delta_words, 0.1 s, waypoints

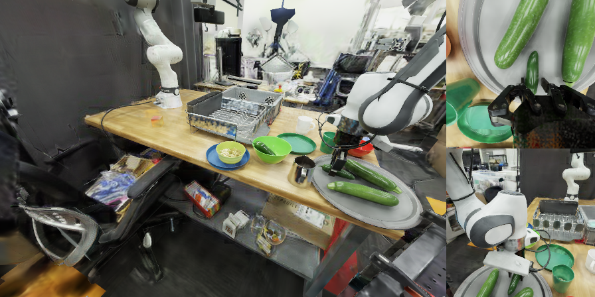R 428 415 506, 0 100 -2, -50 -2 -86, 47. Camera 436, 1 54 84, 100 -2 0

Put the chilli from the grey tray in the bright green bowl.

R up 1 away 4 tipaway 1 close 1
